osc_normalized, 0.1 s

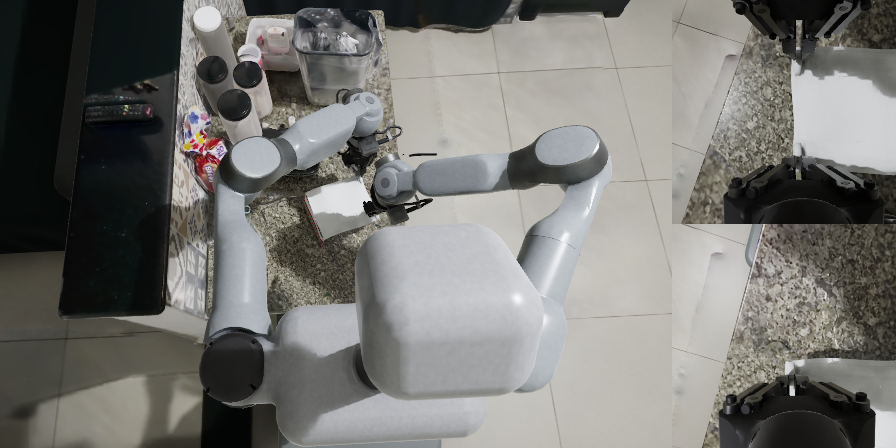R 416 -65 79, 13 5 -99, -33 94 0, 8. L 527 -28 80, -13 -4 -99, -33 94 0, 8. Camera -24 58 1352, 31 -1 -95, -5 -100 -1

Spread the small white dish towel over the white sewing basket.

[0.000, 0.000, 0.000, 0.000, 0.000, 0.000, 0.85, 0.000, 0.000, 0.000, -0.002, 0.003, 0.002, 0.85]
